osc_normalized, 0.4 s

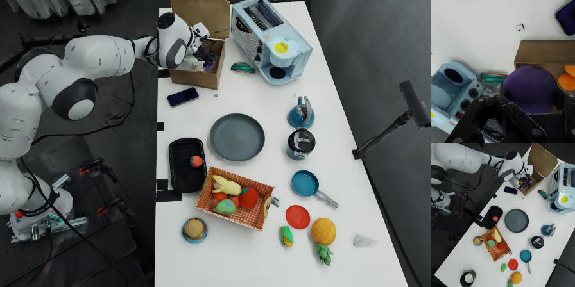R 821 188 201, 48 4 -87, -59 76 -29, 66. Camera 364 -575 1122, 26 39 -89, 84 -54 1

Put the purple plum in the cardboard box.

[0.022, 0.377, -0.132, 0.057, -0.024, -0.048, 0.41]
